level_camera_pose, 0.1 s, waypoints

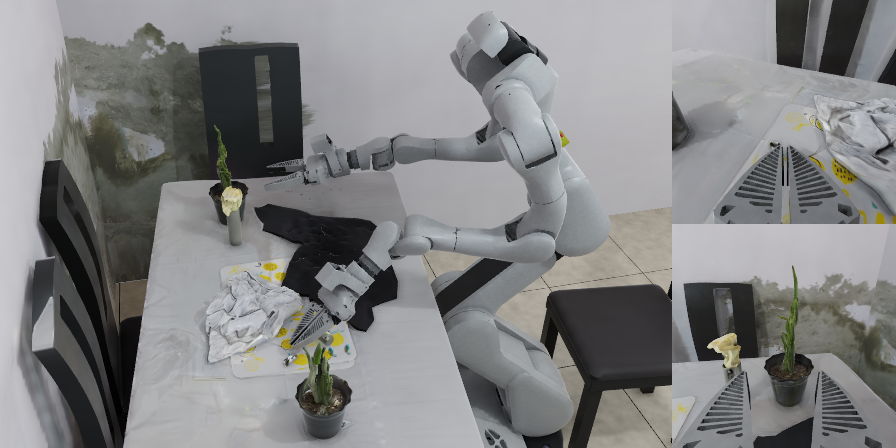R -194 1137 1902, -97 25 0, 1 0 100, 94. L -95 1251 1326, -68 61 -41, -52 0 86, 5. Camera 1294, 0 56 83, 100 0 0
R452784726403525500501500600094 L476813581432561459448500586005

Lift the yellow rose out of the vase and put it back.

R452784726403526500500501600094 L481808584432561459448500586016
